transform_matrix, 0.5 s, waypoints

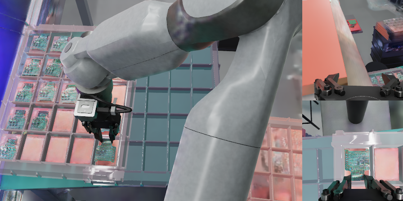R 349 -51 71, -12 1 -99, 8 100 0, 27. L 416 321 545, 77 -25 -59, -29 -96 2, 89. Camera 7 -195 902, 48 3 -87, 0 -100 -3
right matrix: -0.989 0.079 -0.125 0.349 0.079 0.997 0.006 -0.051 0.125 -0.003 -0.992 0.071; gripper: 0.027
left matrix: 0.566 -0.291 0.771 0.416 -0.158 -0.957 -0.245 0.321 0.809 0.017 -0.587 0.545; gripper: 0.089

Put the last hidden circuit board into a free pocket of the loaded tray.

right matrix: -0.990 0.070 -0.122 0.350 0.070 0.998 0.004 -0.052 0.122 -0.005 -0.993 0.060; gripper: 0.016
